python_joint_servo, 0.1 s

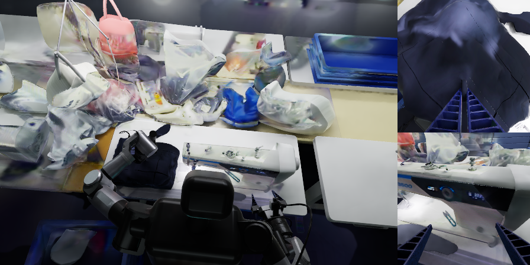R joints 65 -45 -13 -137 5 -16 -46, 243 -314 217, 93 27 -27, 28 -96 -1, 103. L joints -43 59 -32 -101 52 97 -1, 410 329 131, 18 23 -96, 78 -62 0, 10. Camera -154 -4 1401, 52 3 -86, 9 -100 2
right.servo_j([1.135, -0.786, -0.218, -2.397, 0.086, -0.278, -0.811])
right.gripper.move(0.103)
left.servo_j([-0.748, 1.034, -0.557, -1.767, 0.914, 1.693, -0.011])
left.gripper.move(0.010)

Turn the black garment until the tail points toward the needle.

left.servo_j([-0.758, 1.043, -0.548, -1.786, 0.921, 1.708, -0.018])
left.gripper.move(0.000)
